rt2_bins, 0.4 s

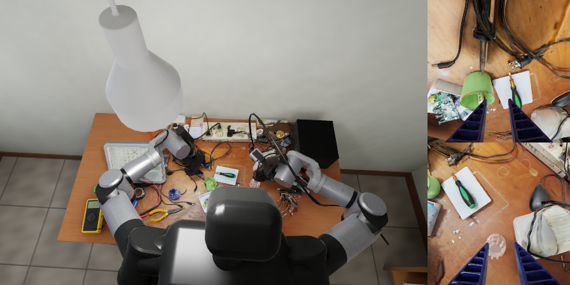R 389 -146 136, 31 32 -89, 71 -70 0, 35. L 394 102 95, 0 -33 -94, 90 -41 14, 30. Camera -20 29 1246, 44 3 -90, 6 -100 0

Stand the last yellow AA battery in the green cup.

0 128 128 128 128 128 128 166 146 142 130 160 96 87 181
